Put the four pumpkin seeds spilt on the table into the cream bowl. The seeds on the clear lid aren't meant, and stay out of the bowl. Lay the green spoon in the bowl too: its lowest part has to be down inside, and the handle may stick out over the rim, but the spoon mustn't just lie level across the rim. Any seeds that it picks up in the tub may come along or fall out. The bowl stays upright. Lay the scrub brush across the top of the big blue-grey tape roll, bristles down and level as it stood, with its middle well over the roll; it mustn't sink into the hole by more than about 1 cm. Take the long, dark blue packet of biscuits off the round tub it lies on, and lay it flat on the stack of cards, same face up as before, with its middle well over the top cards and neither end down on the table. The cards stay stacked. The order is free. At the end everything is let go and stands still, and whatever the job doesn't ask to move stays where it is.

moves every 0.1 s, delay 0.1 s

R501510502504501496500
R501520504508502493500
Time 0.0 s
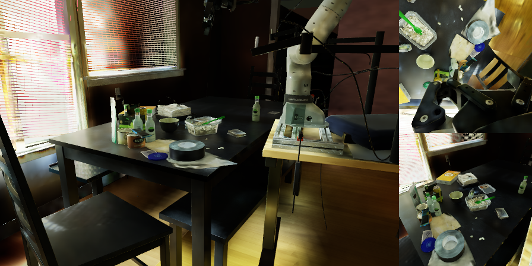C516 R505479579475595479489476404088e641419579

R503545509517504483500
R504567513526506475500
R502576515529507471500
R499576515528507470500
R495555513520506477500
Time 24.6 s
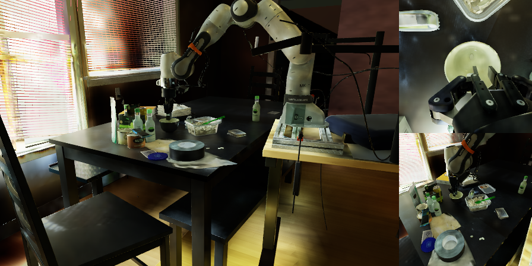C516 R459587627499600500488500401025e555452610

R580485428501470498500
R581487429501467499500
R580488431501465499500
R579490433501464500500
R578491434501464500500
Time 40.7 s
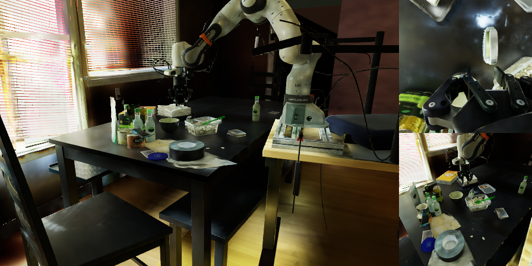C516 R475574658501600503598500480047e570445625

R529513503496495501500
R513509493497497501500
R505505489498498501500
R502502490
R501501492
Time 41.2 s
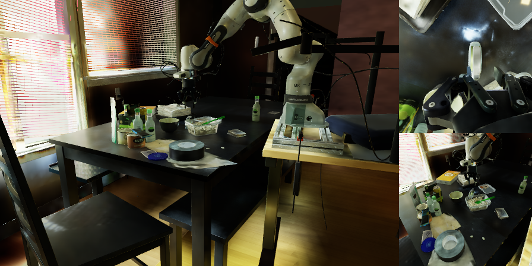C516 R485578663501600501599499486047e575444628

R501500493
R501500494
R501500494
R501500494
R501499494
R502499496
R502498498
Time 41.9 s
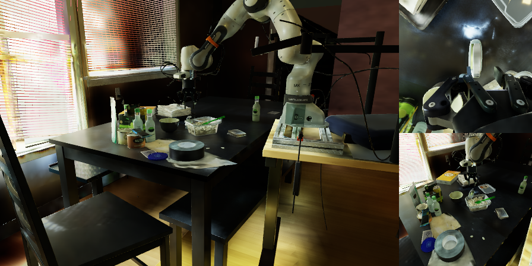C516 R485578661501600501599499487047e575443628

R502498499
R502498500
R501498500
hold
hold
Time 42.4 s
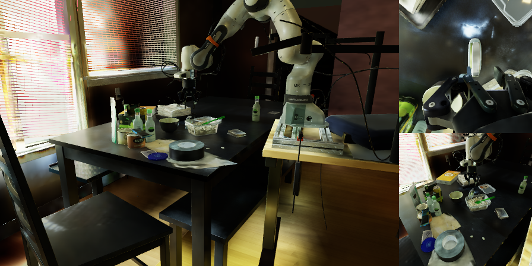C516 R485578661501600500599499487047e575443628

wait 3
R499507500
R498512501
R497520501
R495527502
R495533503
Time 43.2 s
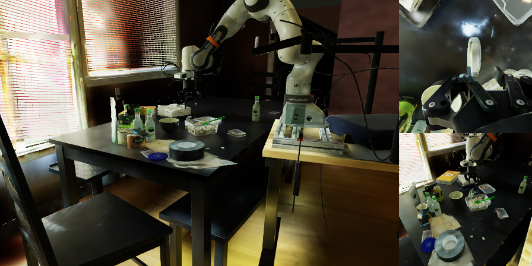C516 R486579660500600500599500487047e575443628

R494536504
R493535504
R492532505
R491527507
R490523508
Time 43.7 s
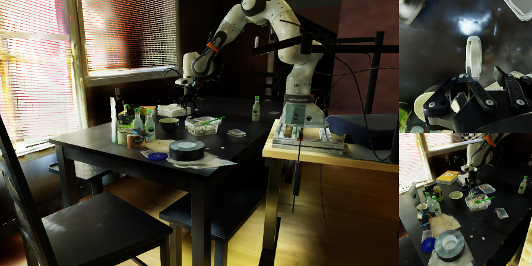C516 R487588659500600497599500486047e573447631

R490518509503500499500
R490515509503500499500
R490513509503500499500
R491511508503500499500
R491511508504500499500
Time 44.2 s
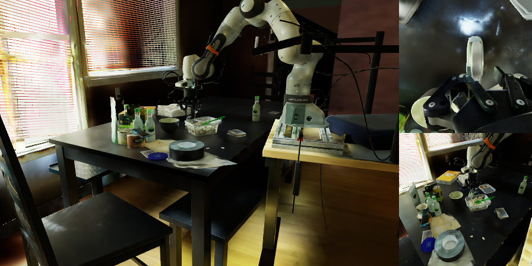C516 R486591659500600497599500486047e571450632

R492510508504500499500
R492510508504500499500
R492509506
R494507504
R496504502
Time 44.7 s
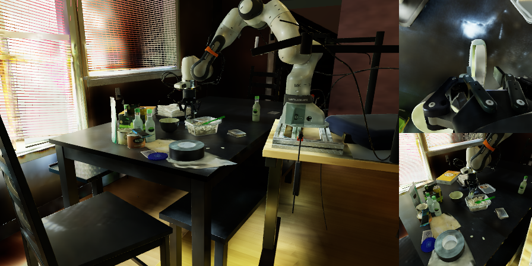C516 R485593660500600499599500487047e570451632

R499501502
hold
R502498501
R502498500
R502498499
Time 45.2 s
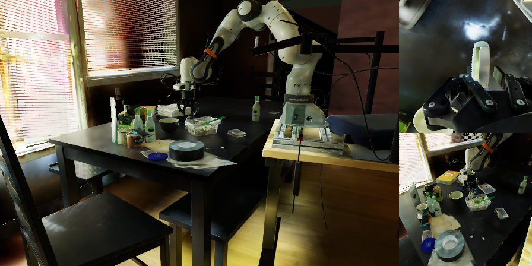C516 R484594661500600500599500486047e569453632

R502498499
R502498499
R502498499
R502498499
R502498499
R502498499499500500460
R502498499499500500460
R502498499499500500460
R502498499499500500466
R502498499499500500476
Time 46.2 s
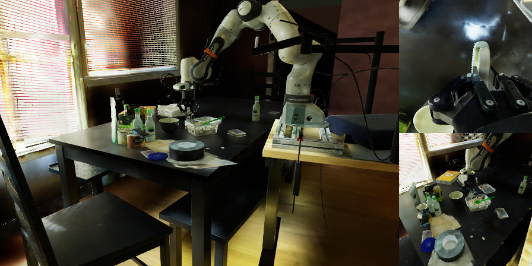C516 R484594661500600500599500486021e569453632

R502498498499500500483
R502498498499499500484
R502498498499499500484
R502499498500499500484
R501499498
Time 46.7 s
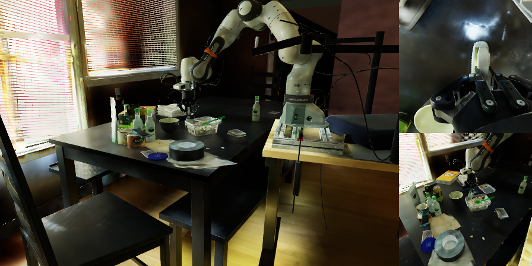C516 R484594661500600500599500486017e569453632

hold
hold
hold
hold
hold
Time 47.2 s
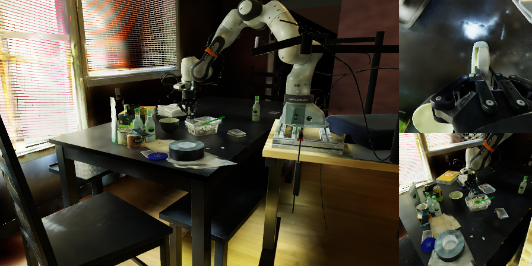C516 R484593661500600500599500487017e570451632

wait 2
R499492501
R499483501
R500461500
R501442499
R504434488
R507433479
R510445454
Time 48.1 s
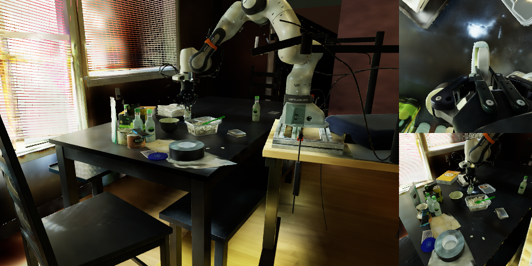C516 R482579660499600501599501487017e573444627

R513457434
R514469418
R515477411499502498490
R513482410500503498490
R511484411501504499490
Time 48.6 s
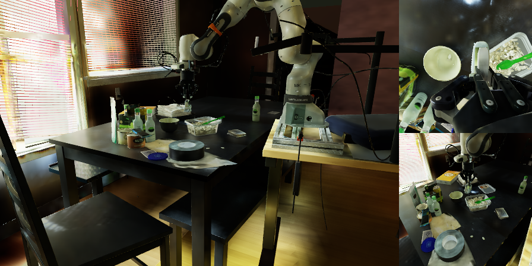C516 R484564634500600499599500490017e579432614

R509487413501504500490
R507489413501504501490
R505492414501504502490
R504493414501503502490
R502496413500503502490
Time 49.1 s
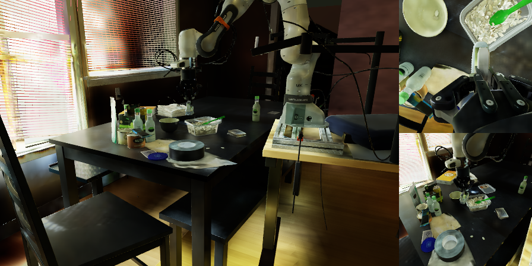C516 R487561600502600500599498489017e582426600

R501497413500504502490
R500500412500504502490
R499502412500504502490
R498507413500503502490
R496511413500503502490
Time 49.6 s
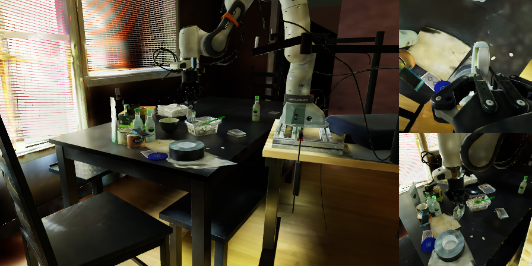C516 R490561566502600500599498489017e580424591

R493519422499503502490
R490525430498503501490
R486526452498502501490
R483525470498503501490
R481520485498503501490
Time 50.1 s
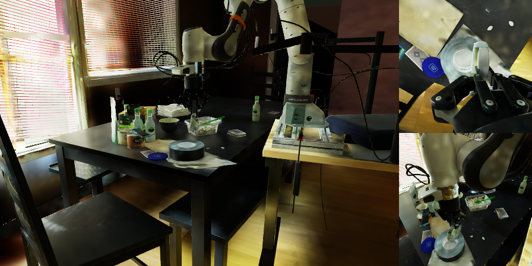C516 R494565540501600501599499489017e575427585

R481516492499503501490
R482511494
R483507493
R484505492
R485504493
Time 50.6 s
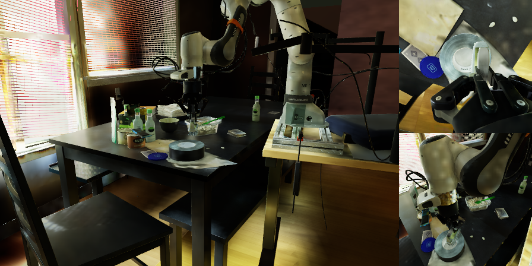C516 R493569539502600501599498488017e571429585

R485504493
R486505494
R488505494
R492504495
R495503497
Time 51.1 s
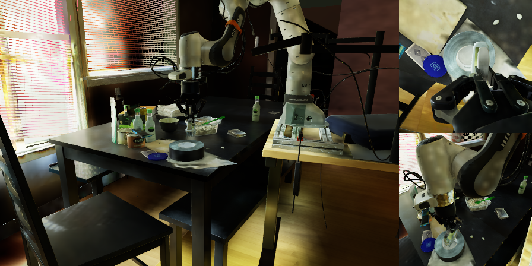C516 R490569538501600501599500487017e569431585

R498501499
hold
R501498501
R501497501
R501498501
R501498501
R502498501
R501498501
R501498502
R501498502
R500506501
R499515501
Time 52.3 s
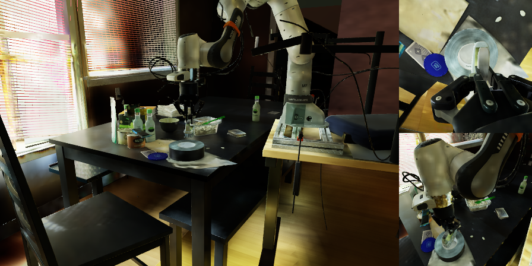C516 R489571537501600500599499486017e567432586

R499524501
R500532499
R501531497
R501526496
R500519496
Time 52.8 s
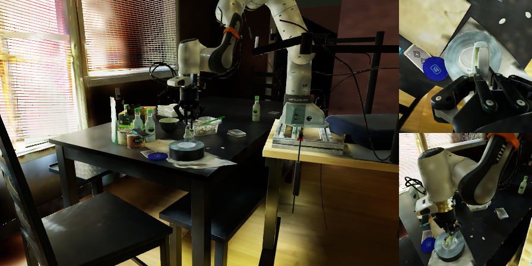C516 R489576538499600501599501487017e565434585

R498512497
R497508497
R497507497
R497507497499500499528
R497507497499500499528
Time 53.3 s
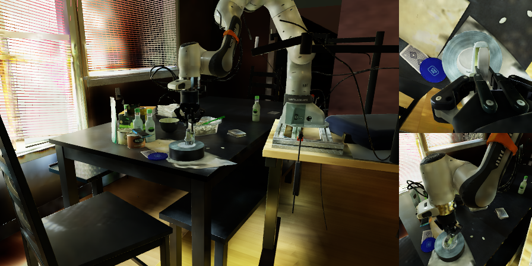C516 R489579538500600501599500487017e563436585

R498506497499500499528
R498505498499500500519
R499504499499500500509
R500502500
hold
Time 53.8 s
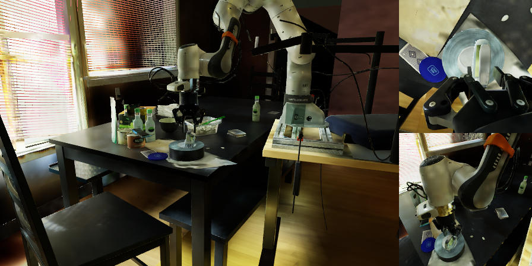C516 R489581537500600500599500486045e561437585

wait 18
R502500500
R502500500
R502491500
R502482500
R509467508500506499500
R518455517500513499500
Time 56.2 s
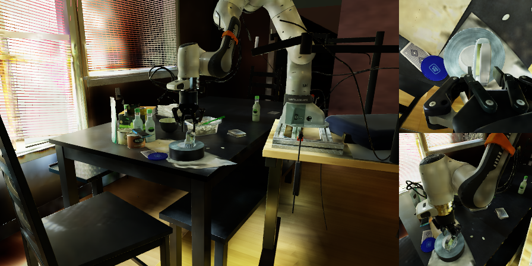C516 R488578537499600499599501486044e563436586

R536467537501526498481
R552483553502537498481
R559513557502546498483
R558537553500551499494
R545552538499547500500
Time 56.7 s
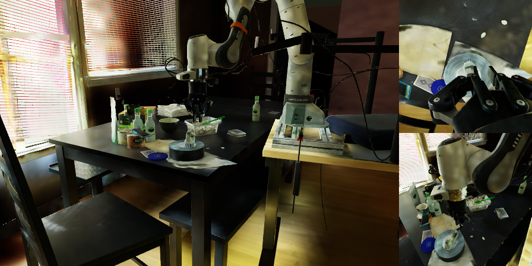C516 R500572551500600501587500451025e575427586

R531559524499540500500
R515549508499527500500
R505539497499517499500
R498527493499509499500
R494519494500506500500
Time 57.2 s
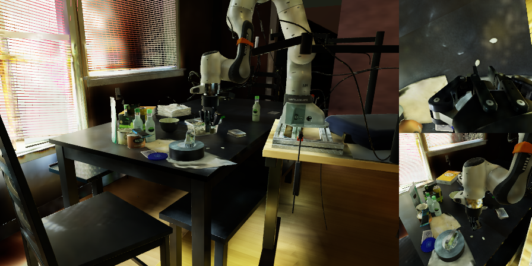C516 R512588561500600500560500420025e572429587

R491513495500503500500
R490510496
R491509496
R491509496
R492509496
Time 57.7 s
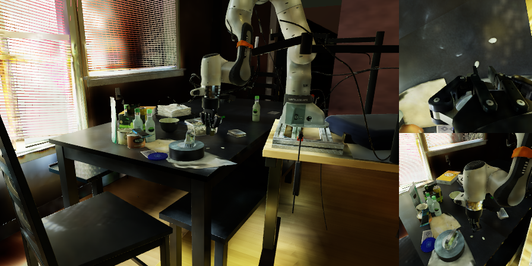C516 R512590561500600500558500418025e570430586

R492509496
R493508496
R495507497
R497504498
hold
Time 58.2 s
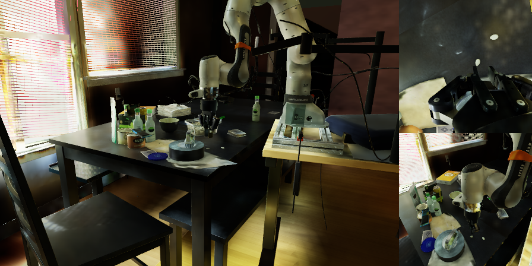C516 R510592559501600500557500418025e567432586

hold
R501497501
R501497501
R501497501
R501497501
R501497501
R501497501
R501497501
R501497501
R502505501
R502513502
R502523501
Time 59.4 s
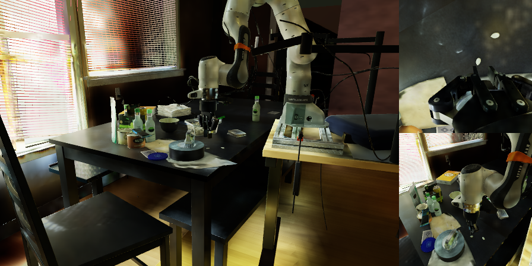C516 R509592560500600500557500418025e566433585

R501531499
R501536497
R499538496
R497533496
R496527496
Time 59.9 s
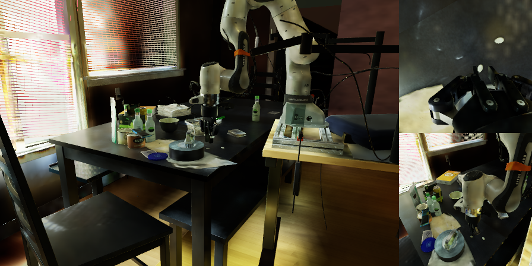C516 R511599560500600501557501418025e562437583

R495521497
R495517497
R496514498
R496511498
R497510497
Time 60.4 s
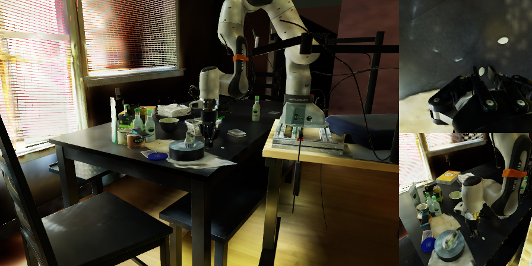C516 R511604560501600501557500418025e558440582

R497509497
R498509497
R498509498
R499507499
R499504499
hold
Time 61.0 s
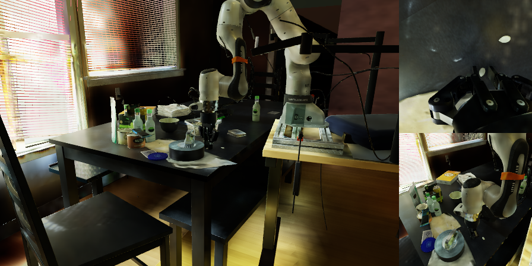C516 R510606560501600500557500418025e556442582

hold
R500499500500500500475
R500498500500500500475
R501498500500500500477
R501497501500500500488
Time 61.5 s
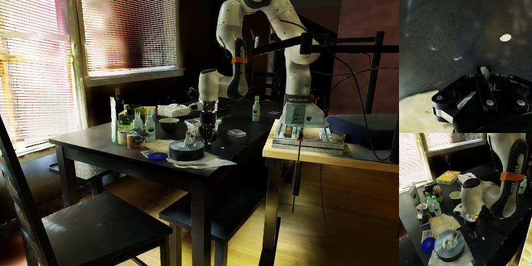C516 R510606559500600500557500418011e556442582

R502495501500500500491
R502495501500500500491
R502495501500500500491
R502495501
R502495501
R502495501
R502495501
R502495501
R502495501
R503496501
R503497501
R504498501
